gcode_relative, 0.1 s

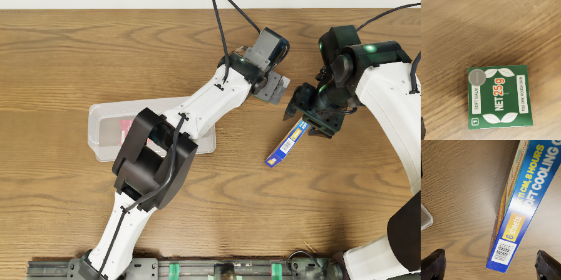R 319 -164 151, -2 25 -97, -46 -86 -21, 61. L 469 -99 80, 46 -30 -84, -52 -85 2, 90. Camera 61 34 787, 33 0 -95, 0 -100 0

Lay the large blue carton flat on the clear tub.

T1 G91 G1 X0.6 Y-4.2 Z-0.5 A0.1 B1.5 C-1.1 S59.5
T2 G91 G1 X0.0 Y0.0 Z0.0 A0.1 B0.0 C0.1 S89.3
